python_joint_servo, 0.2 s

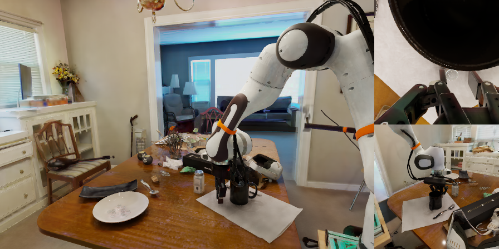R joints -24 23 -2 -130 6 155 -62, 477 -238 22, 0 1 -100, -50 86 1, 34. Camera 210 561 519, 46 -87 -19, -88 -47 -1
arm.servo_j([-0.427, 0.403, -0.028, -2.275, 0.104, 2.707, -1.081])
arm.gripper.move(0.034)

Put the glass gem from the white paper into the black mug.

arm.servo_j([-0.430, 0.421, -0.027, -2.266, 0.105, 2.721, -1.085])
